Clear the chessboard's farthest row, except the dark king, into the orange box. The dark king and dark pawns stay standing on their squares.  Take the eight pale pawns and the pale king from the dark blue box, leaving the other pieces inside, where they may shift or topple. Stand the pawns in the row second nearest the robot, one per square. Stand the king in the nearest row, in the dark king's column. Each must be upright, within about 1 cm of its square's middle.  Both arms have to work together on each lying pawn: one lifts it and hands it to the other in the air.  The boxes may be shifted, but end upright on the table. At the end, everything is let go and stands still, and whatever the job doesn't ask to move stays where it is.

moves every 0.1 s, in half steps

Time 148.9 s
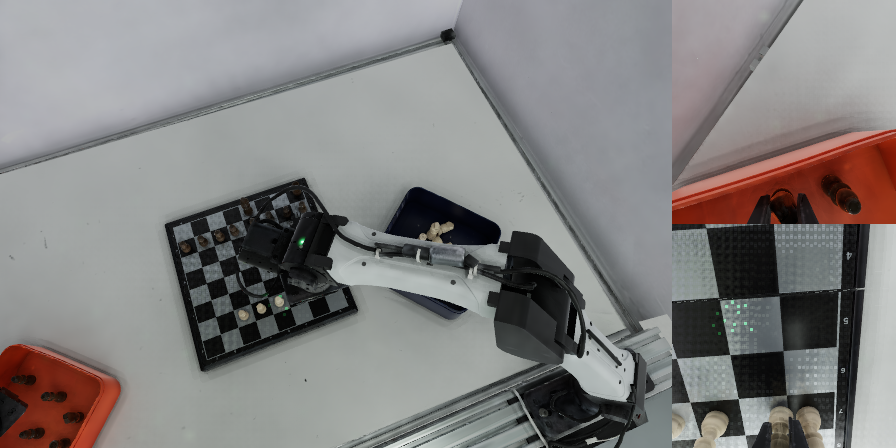C567 R490687301499599510596499527010 L364683251453580537564501577014

R483498484498496506491 L503514486
R484498485499496504491 L503514486
R486498486 L503512486
R489498489 L500504494
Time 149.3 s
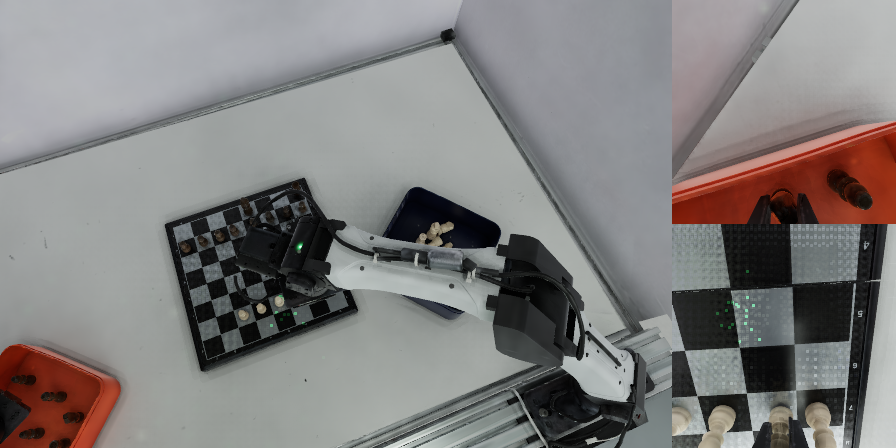C567 R489687299498600510596499529010 L365684250454581536564502577014

R491496496
R493494501
R494492504
R496492505
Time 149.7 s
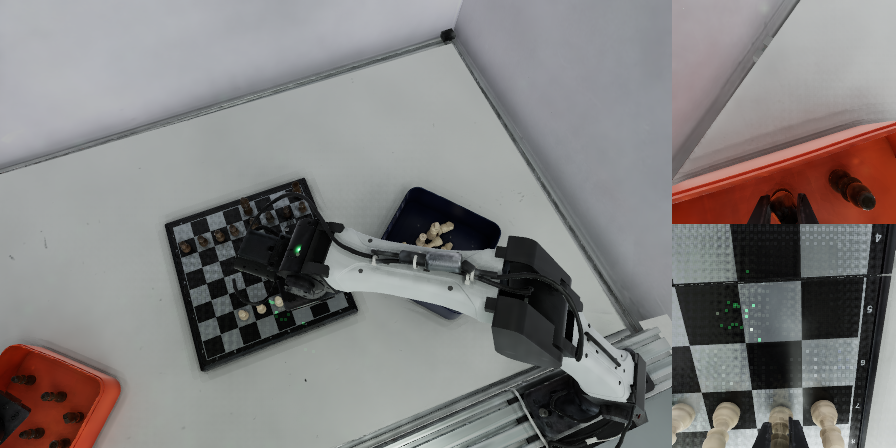C567 R489687298497600509596500529010 L365684249454581536564502577014

R496494505
R499498504
hold
hold
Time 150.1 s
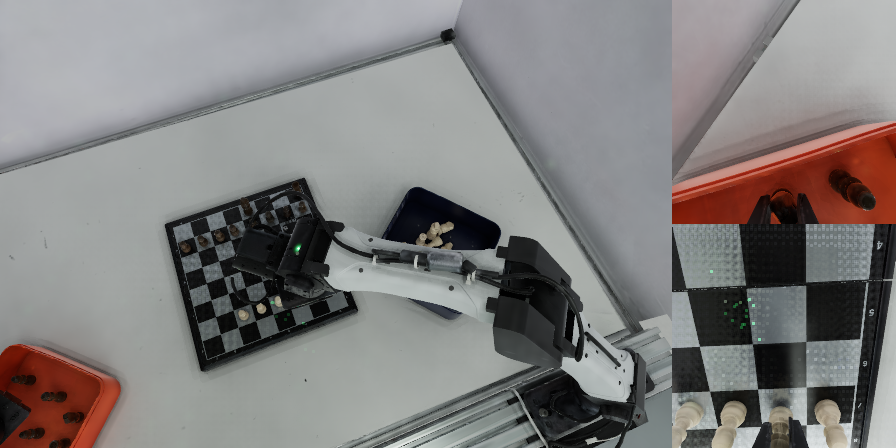C567 R488687299496599510596501529010 L364684250453581537564502577014

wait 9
R502500501500500500521 L501502498500500500514
R502500501500500500521 L501502498500500500513
R502500501500500500518 L500500500500500500512
hold
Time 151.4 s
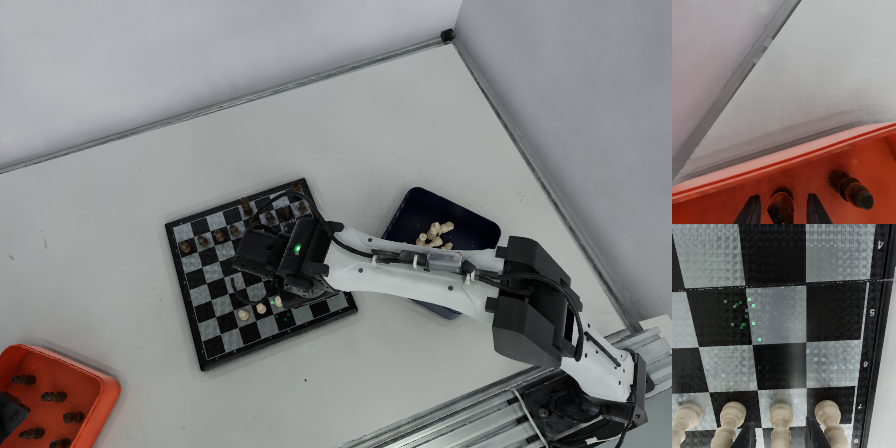C567 R488687299496599510596501529029 L364684250453580537564502577026

hold
hold
R501494498 L501496498
R503488499 L503492499
R503474499 L504476495
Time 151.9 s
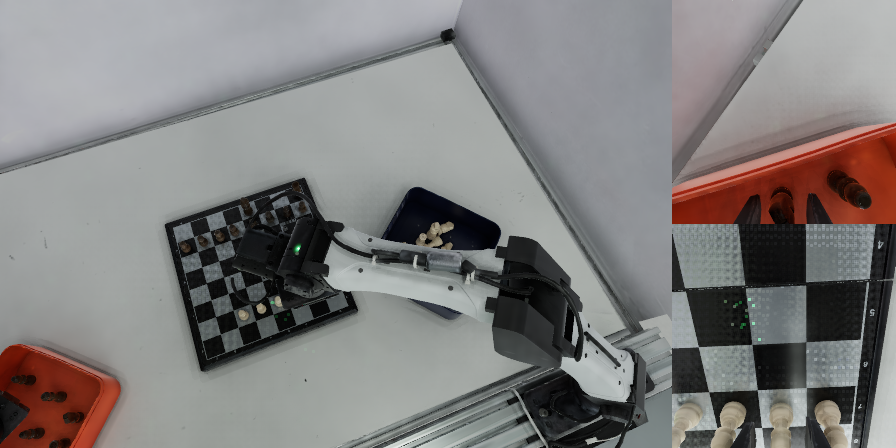C567 R488687299496599510596501529029 L364683250453580537564501577026

R503460499 L507466492
R503440499 L514448493
R505428498 L518434498
R523430503500488500500 L536432519498508499500
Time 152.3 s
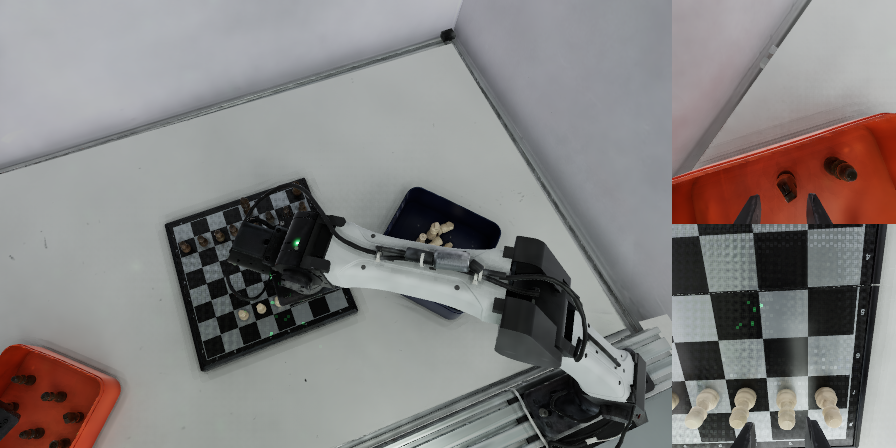C567 R487681299495599510595502530029 L366676248453580538564501577026

R538434508499478497500 L552440531500512500500
R551442512499468497500 L571462543501516498500
R556442516500464500500 L572476546500516500500
R552448516501466503500 L559480545502512501500
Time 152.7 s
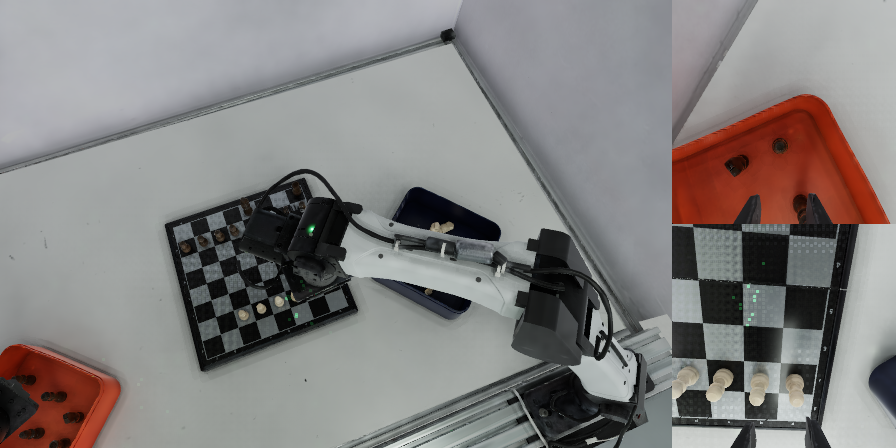C567 R493677301498600509591499542029 L377671255459580545574500568026

R542456514500464504500 L556482555503510503500
R534466511500464506500 L556484559505510504500
R532472513500464506500 L562490566505512504500
R523472511501472507500 L546488553505506504500
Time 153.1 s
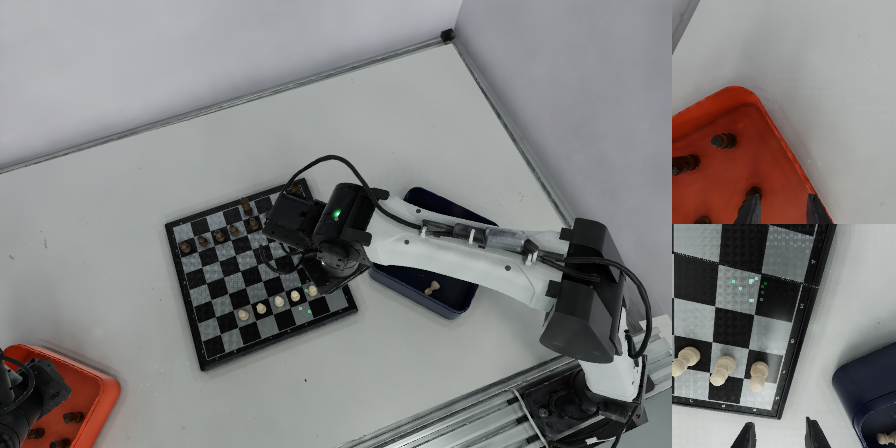C567 R500675303498600507583498555029 L388671262465580549581500559026

R521470513503472510500 L544484558507506503500
R521470513503470510500 L545482565511508504500
R529472514501468509500 L558482577511512504500
R521470513501474509500 L549482567511510504500
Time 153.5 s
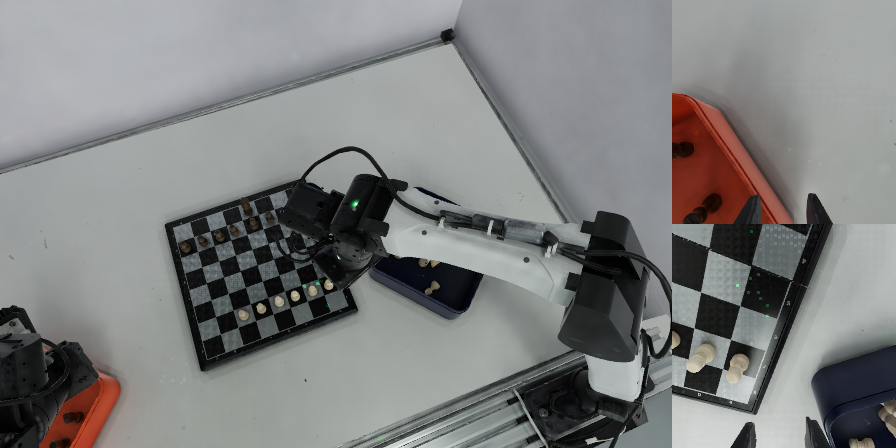C567 R505675305497600506576498565029 L396672269469579552586499552026

R523472513501474509500 L549480567511508504500
R523474511501470509500 L552480570513508505500
R530476512501468507500 L564482577513512505500
R523474511501474509500 L551484566512510503500
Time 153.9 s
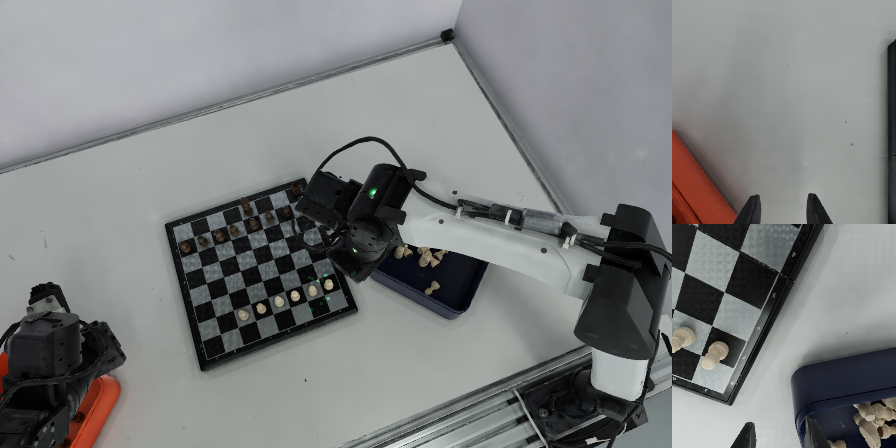C567 R509674307497600505567498574029 L405671278473578557590499543026

R523474511503472510500 L551482566512510503500
R523476511503470510500 L554482569514510503500
R530478512501468509500 L570482579514516503500
R522476511501474509500 L560484567512512503500
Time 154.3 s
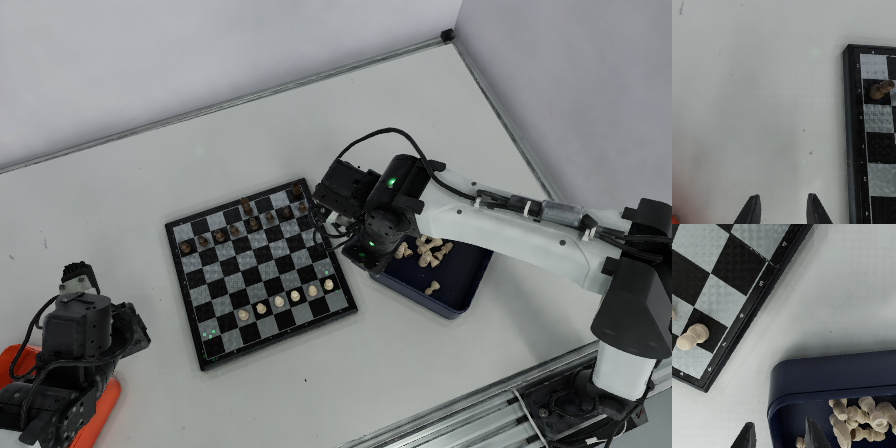C567 R514674310496600504558499582029 L414671285478576561593498536026

R522476511503472510500 L557484568511512504500
R524478510503470510500 L559482569511514504500
R530480510501466507500 L572484578513518505500
R524478510501474509500 L560486565511516504500
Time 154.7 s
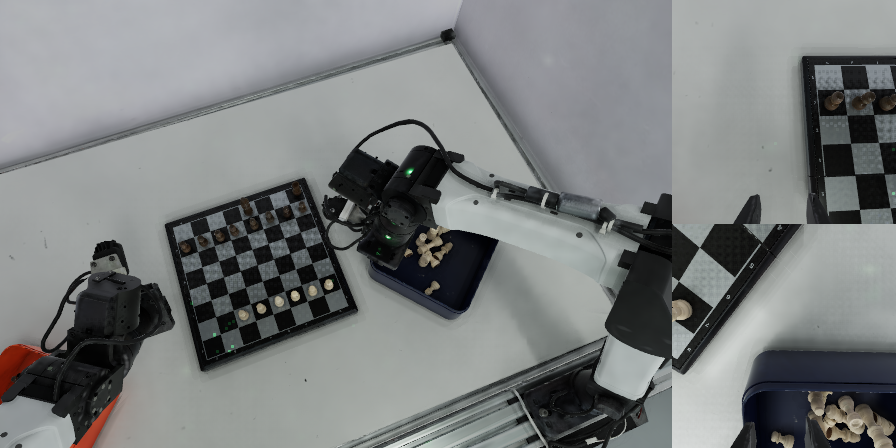C567 R518674312495600503547499588029 L423671294483575564596497528026

R522478511501472509500 L562486566511516504500
R525480508501470509500 L566486567511518504500
R529480509501466507500 L579484577511522504500
R523480507501472507500 L567488563509518504500
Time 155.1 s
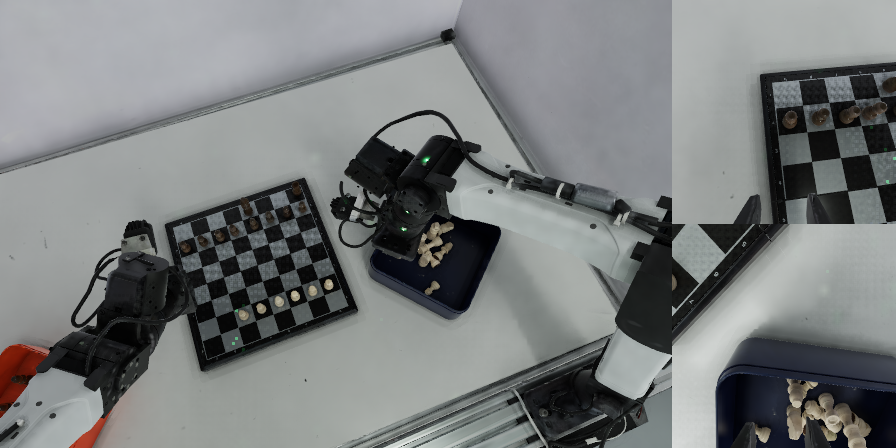C567 R523673315495600502536500593029 L431671302487573568598498520026

R523480507501472509500 L568488562510520502500
R526482504501470509500 L572490563508520501500
R532482506499468508500 L585490573510524502500
R526480506501474509500 L577490561508522501500
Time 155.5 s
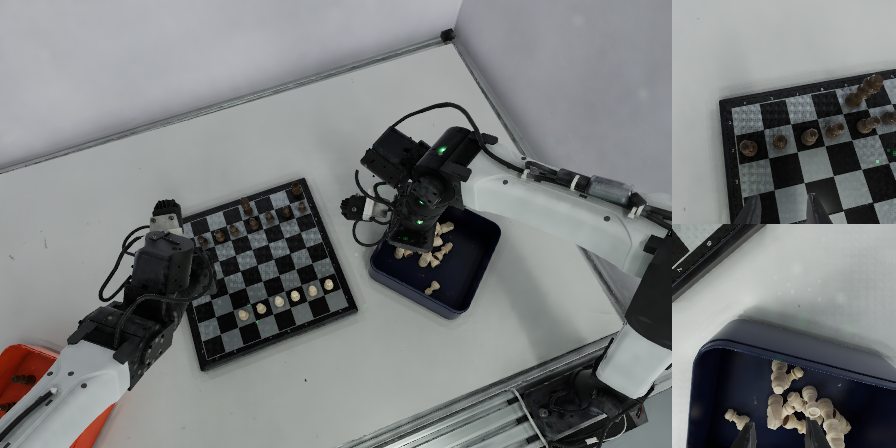C567 R527673317494600501524500597029 L440670311493571570599499511026

R523480507501472509500 L577494556508522501500
R525484503500470506500 L578492559508522501500
R530484506500466506500 L587492569509524499500
R526484504500472506500 L577494554506522500500
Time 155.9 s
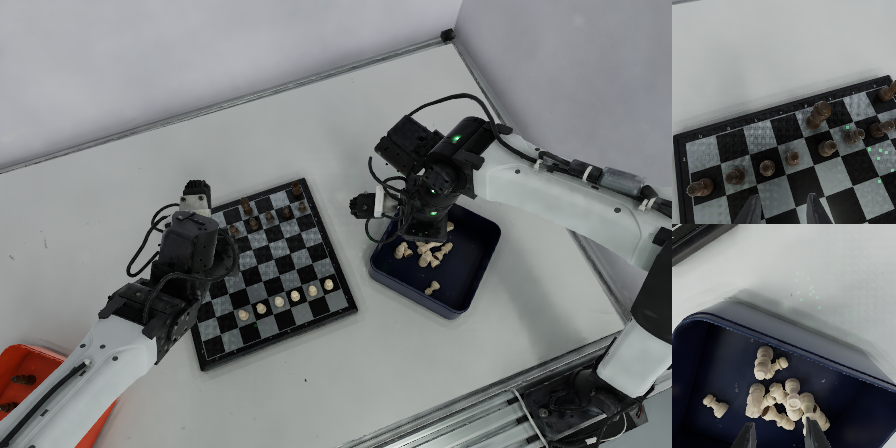C567 R531673320493600501512500599029 L449670319499568573600500502026

R530484501500472506500 L579498551506522500500
R529484498500470506500 L578498553506524502500
R534486501498466506500 L589498563506526502500
R529486498498472506500 L576502547504522501500
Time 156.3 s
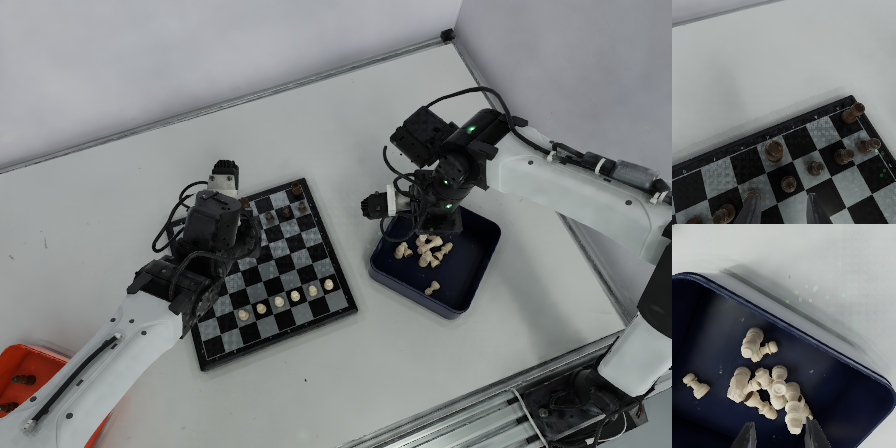C567 R536673322493600500499500600029 L458669329506565575600500492026

R530488499498470506500 L576506541501522503500
R530490499498468506500 L573508538501522503500
R533490498498468506500 L577506546501522503500
R527488498498474506500 L565510532501518503500
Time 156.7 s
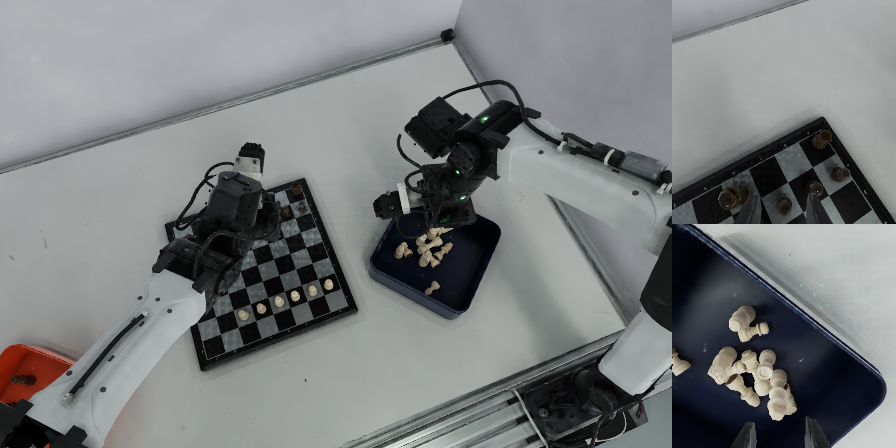C567 R540674325493600499487500599029 L467669336512564576599501484026

R525492493498474506500 L555514524499516504500
R521494491497476507500 L549514517499516504500
R522498489495478507500 L548510521499514502500
R518496492497480507500 L545510518499514502500
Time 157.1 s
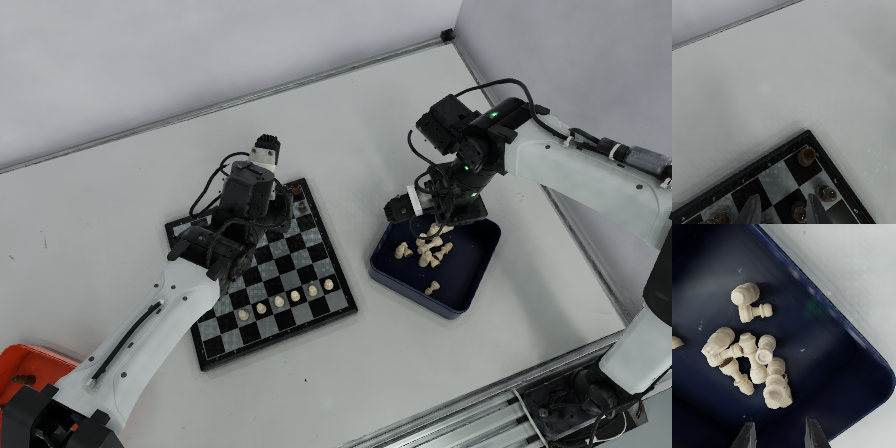C567 R544675326493600498477501597029 L471670340515563576598502478026

R511492494499484508500 L539512511497512501500
R504496491500488506500 L536514508497510501500
R500500489500492506500 L532516506498508499500
R498504488499496508500 L531518508500506500500
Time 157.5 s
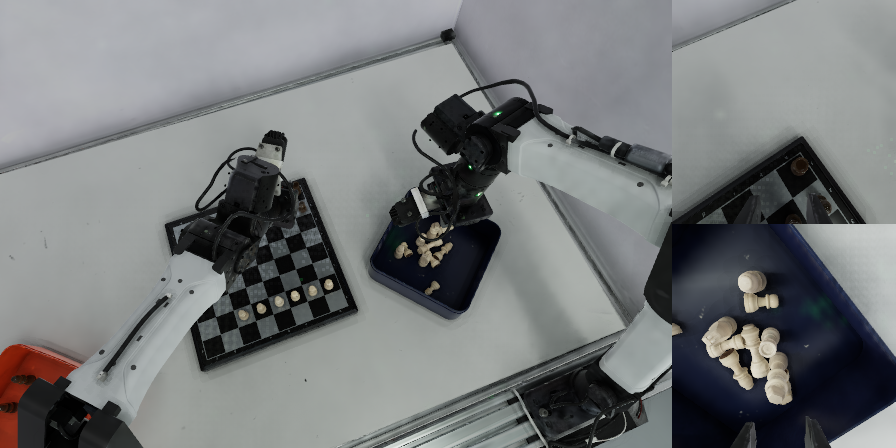C567 R546677326494600497472501596029 L473671342517564575597502476026

R497508490497498507500 L533520509500506500500
R497506492499498508500 L531516508
R496500494499500508500 L528512505
R497500490498500506500 L526506500
